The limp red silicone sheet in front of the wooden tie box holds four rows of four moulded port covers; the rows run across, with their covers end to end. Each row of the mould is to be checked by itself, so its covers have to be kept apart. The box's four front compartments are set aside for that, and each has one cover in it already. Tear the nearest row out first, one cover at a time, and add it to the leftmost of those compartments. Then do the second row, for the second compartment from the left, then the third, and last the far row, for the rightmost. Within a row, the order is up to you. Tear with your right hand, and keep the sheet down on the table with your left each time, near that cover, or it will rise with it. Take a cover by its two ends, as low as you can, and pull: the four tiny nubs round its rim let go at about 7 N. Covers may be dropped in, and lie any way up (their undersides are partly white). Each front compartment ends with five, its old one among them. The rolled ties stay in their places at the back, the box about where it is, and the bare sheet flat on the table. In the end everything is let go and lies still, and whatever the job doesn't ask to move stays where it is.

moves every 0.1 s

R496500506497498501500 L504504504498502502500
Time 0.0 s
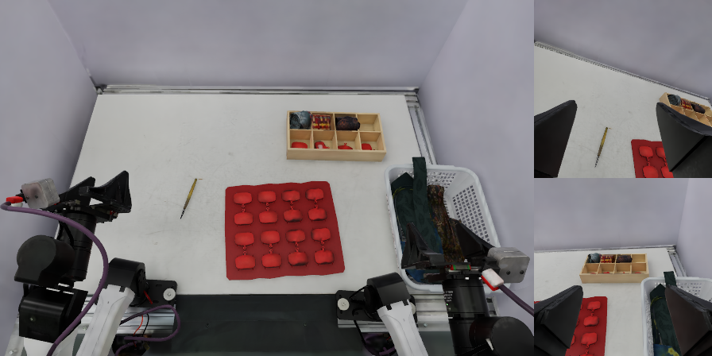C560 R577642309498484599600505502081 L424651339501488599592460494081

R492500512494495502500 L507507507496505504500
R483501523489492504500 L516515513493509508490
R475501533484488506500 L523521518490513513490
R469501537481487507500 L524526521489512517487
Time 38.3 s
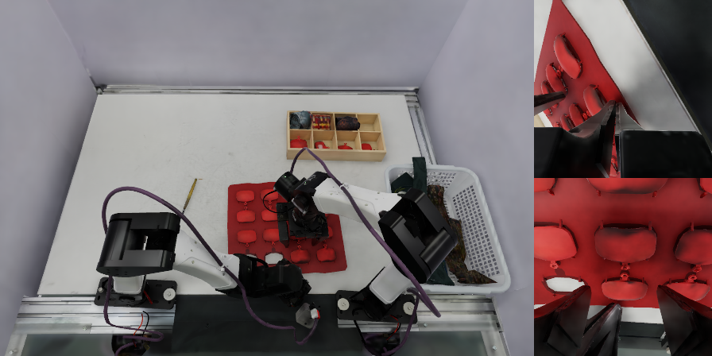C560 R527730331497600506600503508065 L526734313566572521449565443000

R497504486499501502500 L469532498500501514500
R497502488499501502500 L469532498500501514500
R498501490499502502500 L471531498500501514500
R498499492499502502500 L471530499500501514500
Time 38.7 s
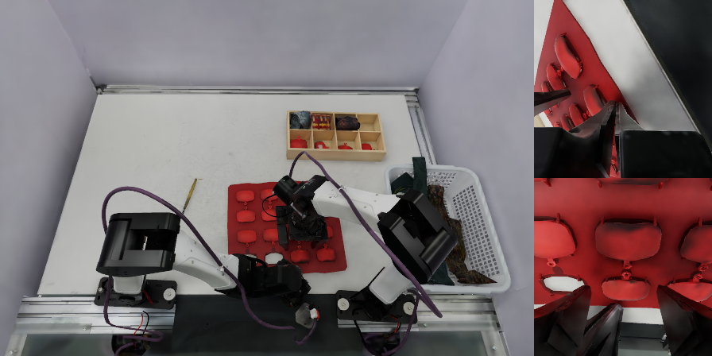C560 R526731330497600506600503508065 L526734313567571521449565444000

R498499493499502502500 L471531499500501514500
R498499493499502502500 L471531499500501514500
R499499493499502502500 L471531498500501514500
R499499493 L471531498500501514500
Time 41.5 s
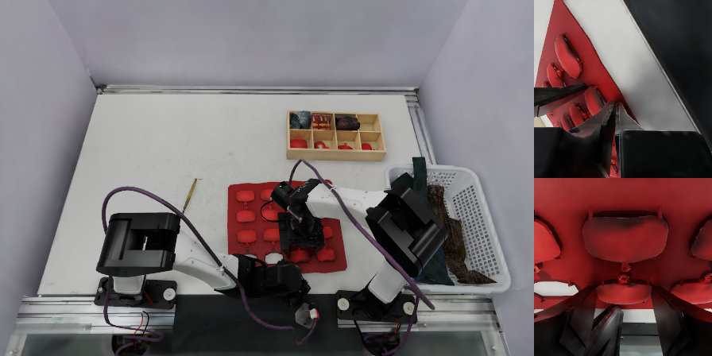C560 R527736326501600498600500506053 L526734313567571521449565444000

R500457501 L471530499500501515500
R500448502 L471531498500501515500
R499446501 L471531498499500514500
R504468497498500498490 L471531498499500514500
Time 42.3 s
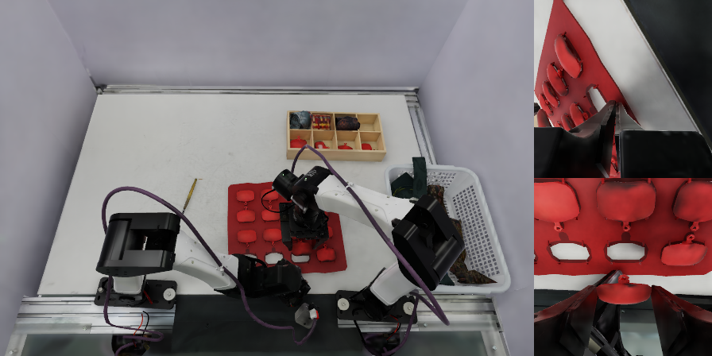C560 R527721326499600500600501506053 L526734313567571522449565444000

R500495501 L471531498499500514500
R500496501 L471531498499500514500
R500498501 L471531499499500514500
L471531498499500514500
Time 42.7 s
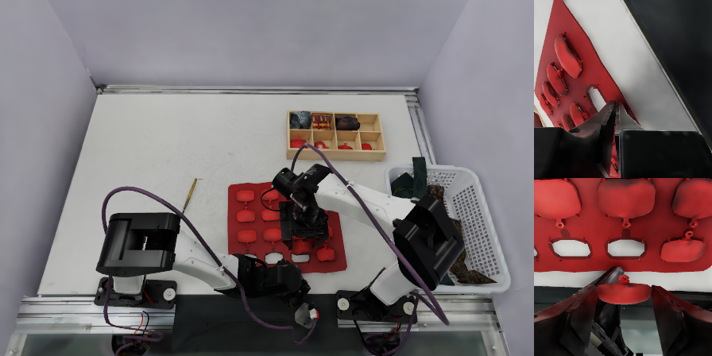C560 R527720326499600500600501506053 L526734313567571522449565444000

L471531498499500514500
L471530498499501514500
L471530498499500514500
L471531498499500514500
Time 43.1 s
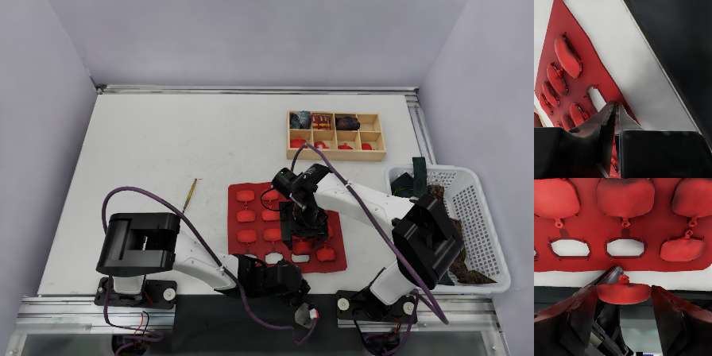C560 R527720326500600499600500506053 L526734313567571522449565444000

L471531497499501514500
L471531498499500514500
R500499507 L471531498499500514500
R500498512502500500490 L471530498499500514500
R501495526504501500490 L478523499499500514500
R503493537506501500490 L485516499499500514500
R505493539507500500490 L488512499499500514500
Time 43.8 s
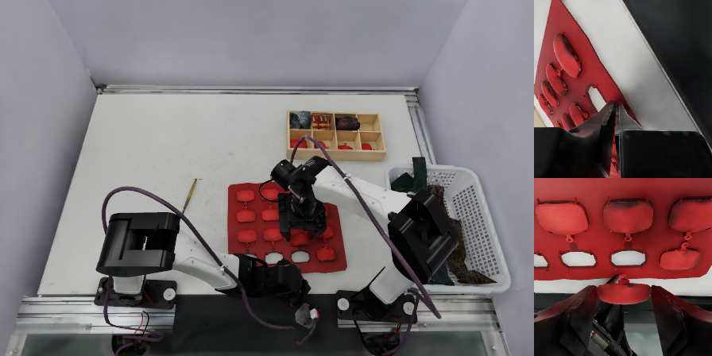C560 R526718333500600503600500503053 L525734313565573522447564444000

R506494542508499500490 L492501499499501513500
R506494542508498500490 L497490498499501510500
R505494546508498500490 L502480498499501507500
R505494549509499500490 L504476499500501503500
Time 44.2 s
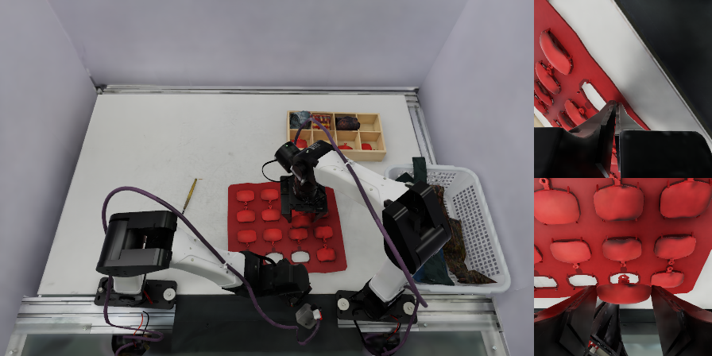C560 R527716345500600509600499502053 L524733313556580521440557444000

R505495550510498500490 L505474499
R504495549510498500490 L505475500
R503495552511498501490 L506480500
R503495554511498501490 L509483499500500496500
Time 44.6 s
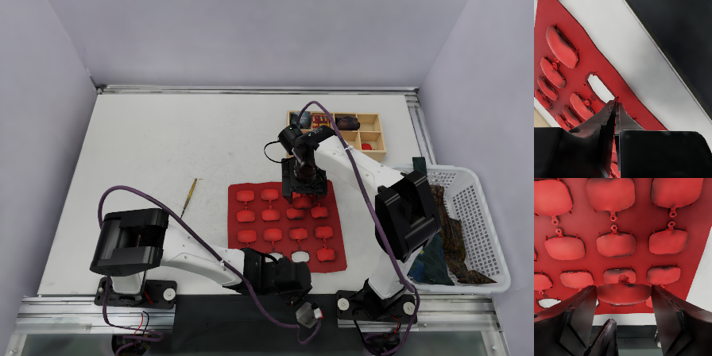C560 R528715358501599516600499501053 L523730313554581521438555444000

R503496553510498501490 L509485500500500496500
R503497554511499501490 L510485500500500495500
R503498554511499500490 L511485499500500495500
R503498553511499500490 L512485499500500494500
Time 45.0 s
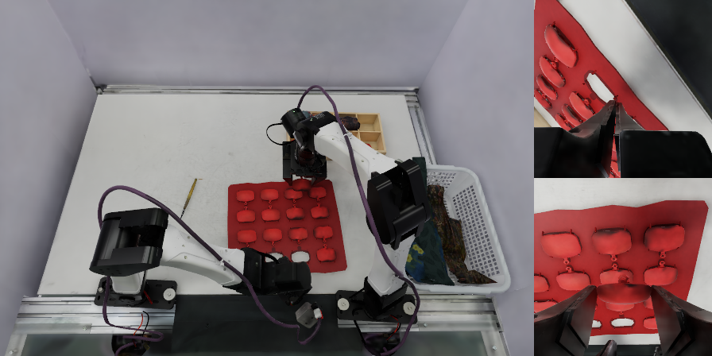C560 R529714372501597523600499500053 L523730313554582521438555444000

R503498555511499500490 L512486500500500495500
R504498556512499501490 L511490500500500496500
R505498555512499501490 L509494500
R505499555511499501490 L518500501
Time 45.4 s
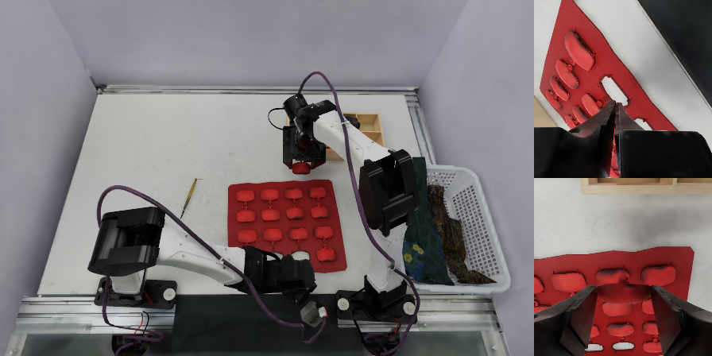C560 R530715386501595530600499498053 L526726312557579521440558444000

R504498557511499501490 L527503502500501500500
R503499556511499500490 L534507503
R504499555510499500490 L533515504500502503500
R505499554509499500490 L530520506500502504500
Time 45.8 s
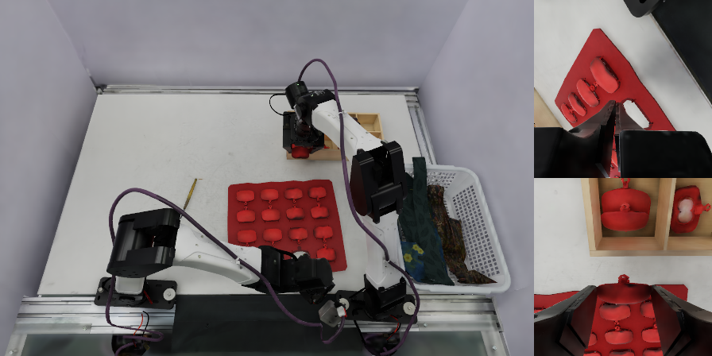C560 R530716401501593537600500498053 L537724312560577520442559444000

R506498551509499500490 L522523506501502505500
R508499545507499500490 L516525505501502504500
R508499533505499499490 L506528504501502504500
R507499526504498499490 L502529503501502504500
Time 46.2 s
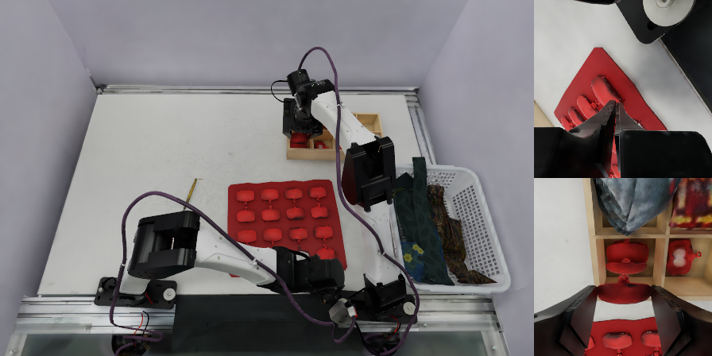C560 R530716414500591542600501497053 L542729312558579519440558444000

R506499515503498499514 L502526503
R507498509502498499513 L503523504
R507497507502499499511 L502523504
R506497507 L500524504
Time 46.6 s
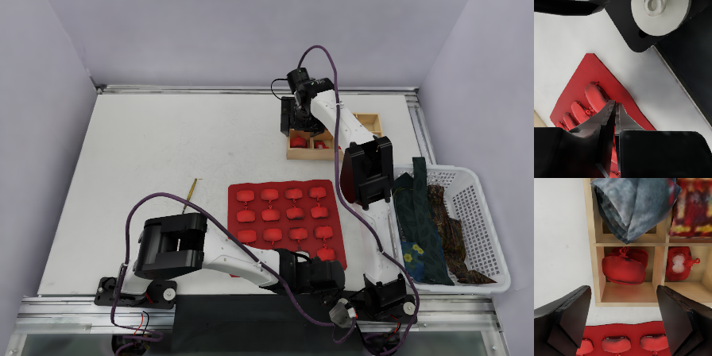C560 R530716415500591542600501498065 L543732312558579519440558445000

R506497507 L496525503
R506498507 L491527503
R506496505 L486529503
R505495502 L484530502501501503500
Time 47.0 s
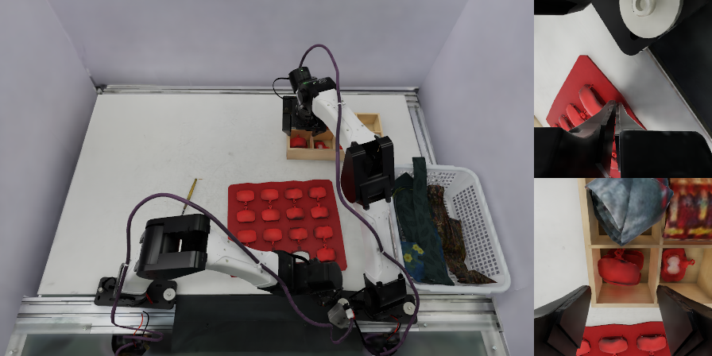C560 R532716415501591542600500498065 L543734312559578519441559445000

R503491489 L484528502
R503487477500499500500 L482528501501501503500
R504486464499499501500 L477531500500501505500
R504477461500499502500 L474534500500501507500
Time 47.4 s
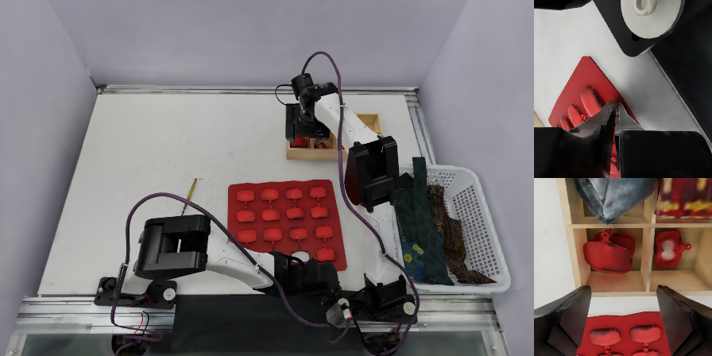C560 R534719410503593538600498498065 L543734313564575520444562445000

R503477458500498503500 L471536499500501509500
R501482457500498504500 L469538499500500511500
R498491455498498504500 L469538499500500512500
R497497453497498505500 L469538499500500513500
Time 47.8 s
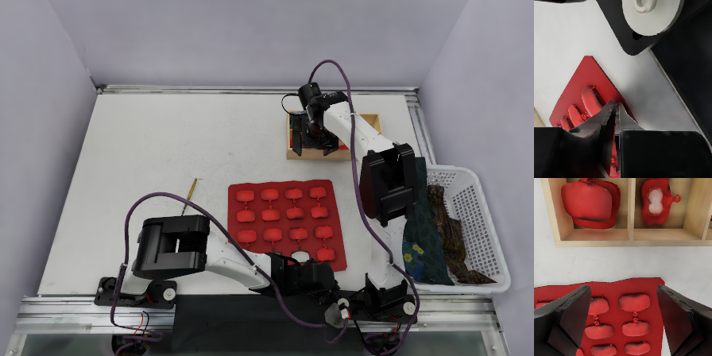C560 R538715395504594534600496499065 L543734313567572520447565445000

R495499454497498505500 L469538499500500514500
R496499454497498505500 L469538500500500514500
R496499455497498506500 L469538500500500514500
R496501455497499506500 L469538500500500514500
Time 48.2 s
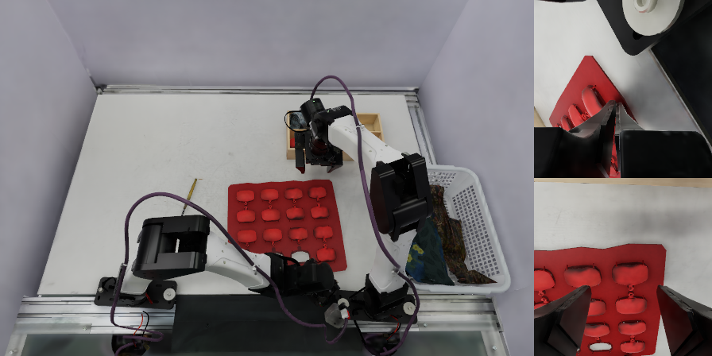C560 R540717382503596528600497502065 L543734313567572520447565445000

R496503454497499506500 L469538499500501514500
R496505453496499505500 L469538499500501514500
R496505453496499505500 L469538499500501514500
R497506453496500505500 L469538499500501514500
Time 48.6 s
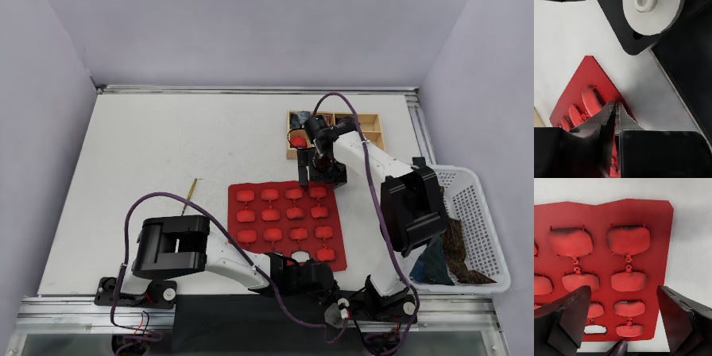C560 R541719367501597522600498504065 L543734313567571520447565445000

R498507452496500505500 L469538499500501515500
R499507451495500505500 L469538499500500515500
R499508451495500505500 L469538499500500515500
R499509451495500505500 L469538499500501515500
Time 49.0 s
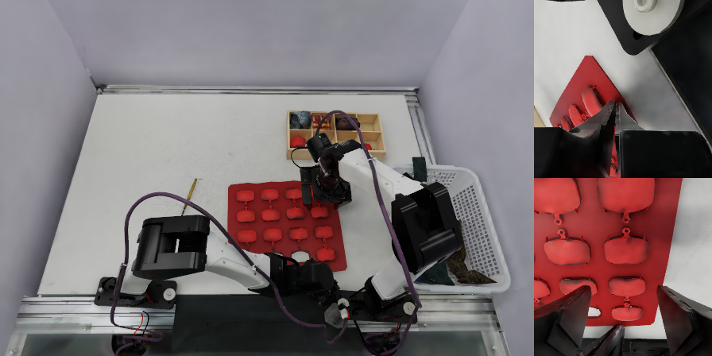C560 R543722353500598517600499505065 L543734313567571520447565445000

R499512451494500505500 L469538499500500515500
R499513453494500505500 L469538500500500515500
R498510465495500504500 L469538499500501515500
R497510469496501504500 L469538500500500515500
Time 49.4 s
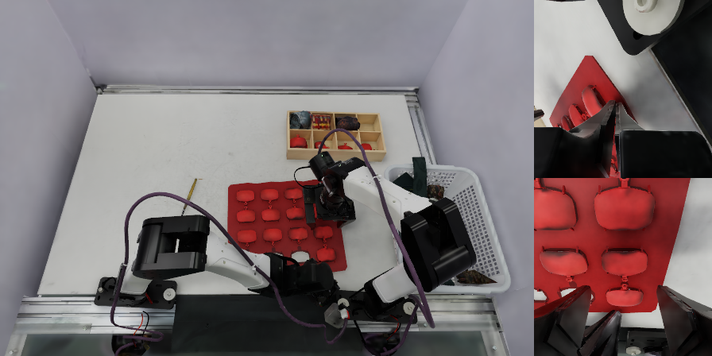C560 R544725342498599512600501506065 L543734313567571520447565445000

R497510473497501504500 L469538499500500515500
R498512472496501504500 L469538499500501515500
R497508478497501503500 L469538499500501515500
R496507482498501503500 L469538499500500515500
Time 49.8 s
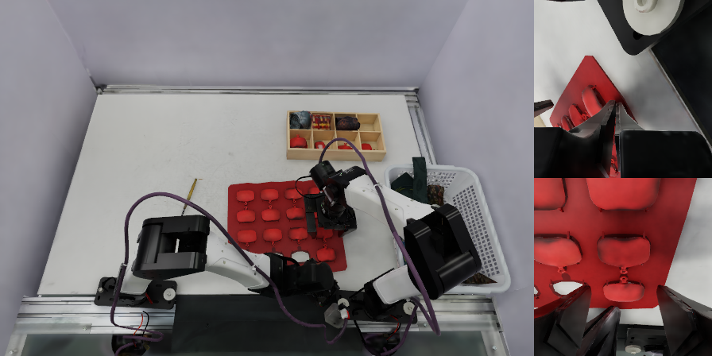C560 R545727337498599510600501507065 L543734313567571520447565445000

R496507483498501503500 L469538499500500515500
R497507484498501503500 L469538499500501515500
R498507484498501503500 L469538500500500515500
R497507485498501503500 L469538500500500515500
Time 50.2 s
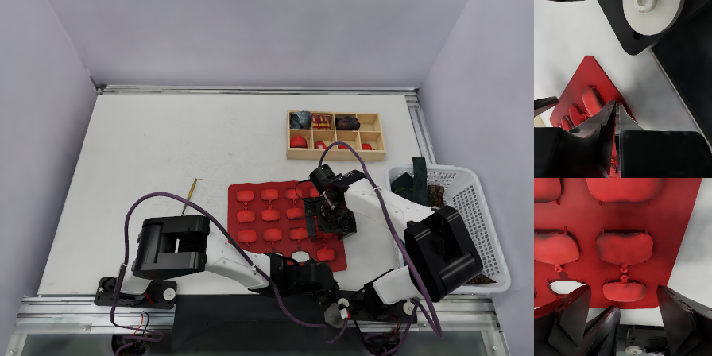C560 R545729334498600509600502507065 L543734313567571520447565445000

R497507485498501503500 L469538499500500515500
R497507484498501503500 L469538499500500515500
R497507484498501503500 L469538499500500515500
R497506485498501503500 L469538499500500515500
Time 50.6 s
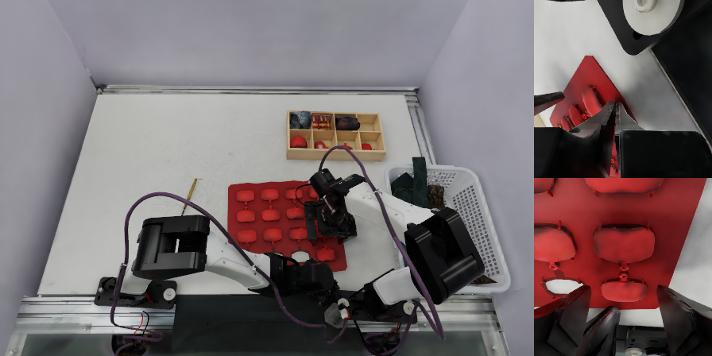C560 R545730332498600509600502507065 L543734313567571520447565445000

R497505488499501503500 L469538500500500515500
R496503490499501503500 L469538500500500515500
R496503490499501503500 L469538500500500515500
R497502490498501503500 L470537499500500514500
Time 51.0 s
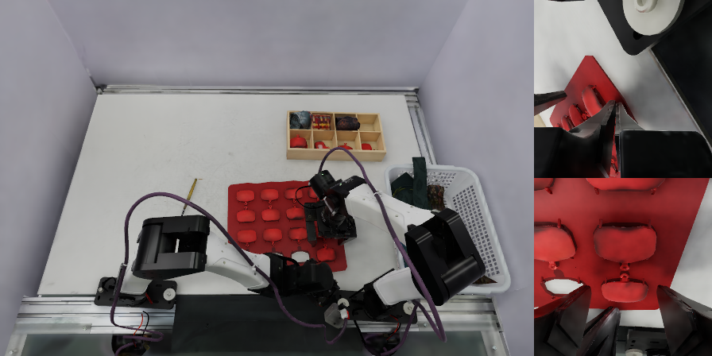C560 R545731332497600509600502507065 L543734313568571520447565445000

R497503490498501502500 L470537499500500514500
R498502491 L470537500500500514500
R498501494 L470537500500501515500
R499501497 L470537499500501515500
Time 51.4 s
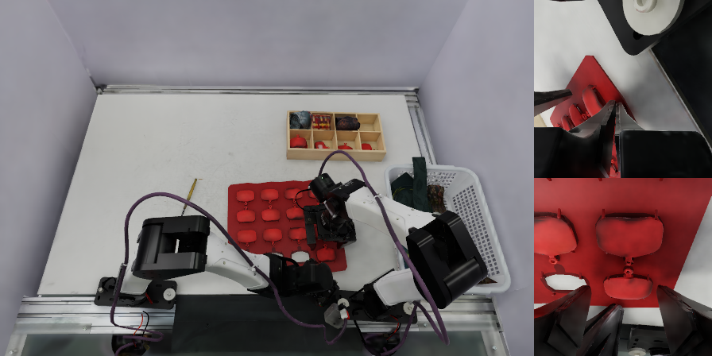C560 R544731330495600508600504506065 L543734313568571520448566445000

L470537499500501515500
L470537499500501515500
L470537499500501515500
L471537499500501515500
R502505498498500498500 L470537499500501515500
R502509495495500497500 L470537499500501515500
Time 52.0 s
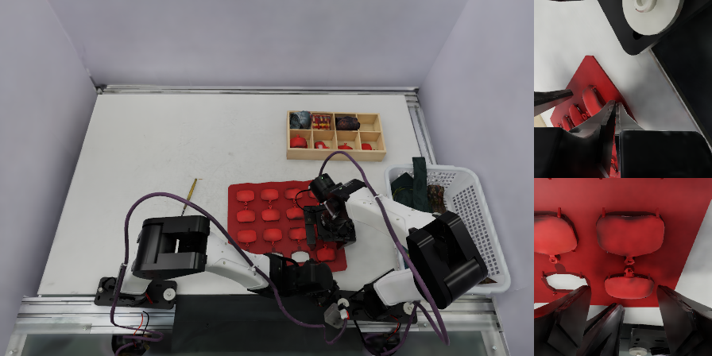C560 R544731329495600507600504506065 L543734313568571520448566446000

R504514493493500495500 L470537499499501515500
R506517491491500494500 L471537499499501515500
R507518490490500493500 L470537499499501515500
R508518489489500493500 L470537499499501515500
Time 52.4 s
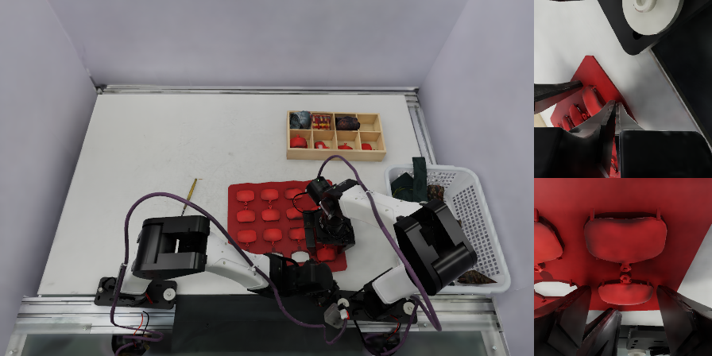C560 R545735327500600500600500506065 L543734313568571520448566446000

R506513491492500495495 L471537499499501515500
R506511492494500496495 L470537499499500515500
R506511492495500496487 L470537499499500515500
R506511492495500496490 L470537499499501515500
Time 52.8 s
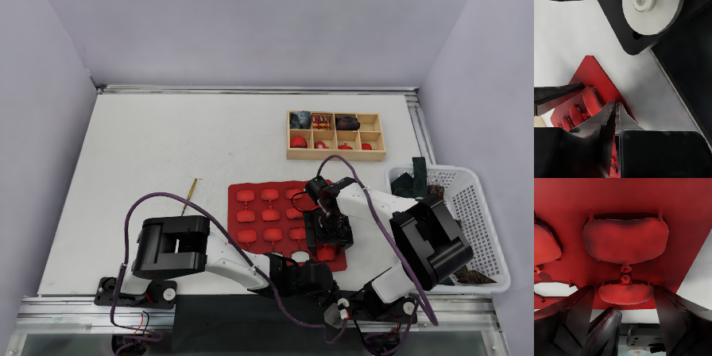C560 R545736327501600497600500506059 L543734313568571520448566446000

R506509494496500497483 L471537499499501515500
R505508495497500498487 L470537499499500515500
R503505497499500499488 L470537499499500515500
R502502499501500500488 L470537499499501515500
